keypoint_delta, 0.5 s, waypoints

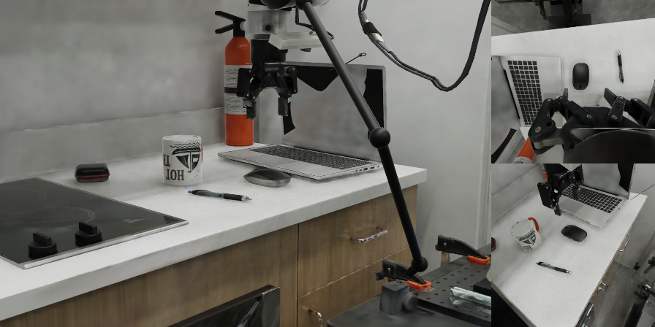R 45 176 1373, 0 100 0, -75 0 -66, 83. Camera 316, 0 20 98, 100 0 0

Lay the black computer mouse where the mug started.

R500504500497499496504499502
